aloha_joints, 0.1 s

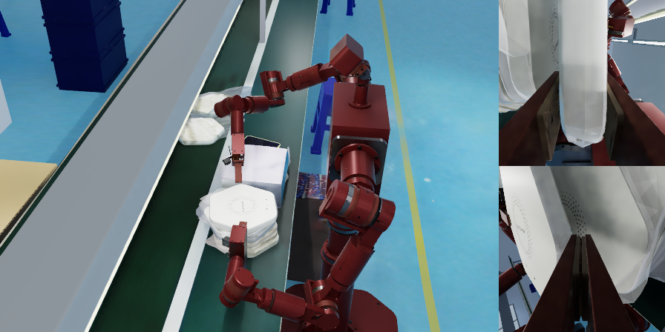R joints -32 74 35 -87 91 72 44, 378 -1 170, -13 77 -63, 13 -62 -78, 0. L joints 68 82 -98 -93 -98 96 -27, 325 244 160, 3 -100 0, 1 0 100, 20. Camera 122 1552 1300, 11 -82 -56, -99 -14 0
[1.194, 1.424, -1.719, -1.629, -1.717, 1.682, -0.464, 0.27, -0.564, 1.286, 0.608, -1.511, 1.592, 1.255, 0.769, 0.00]

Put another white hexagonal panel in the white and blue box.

[1.173, 1.417, -1.712, -1.633, -1.732, 1.689, -0.490, 0.00, -0.621, 1.243, 0.642, -1.575, 1.617, 1.186, 0.766, 0.00]
